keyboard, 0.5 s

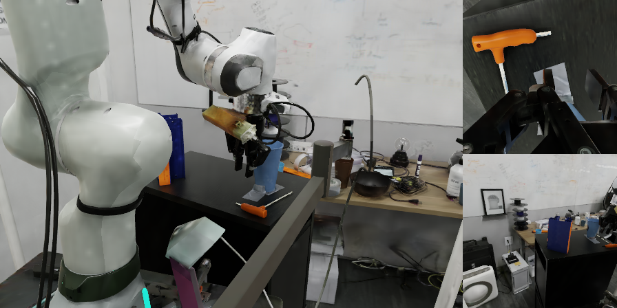R 32 356 874, -8 99 15, -68 -16 72, 36. Camera 455, 0 34 94, 100 0 0

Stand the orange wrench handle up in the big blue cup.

> d33 f33 s30 i5 q3 l15
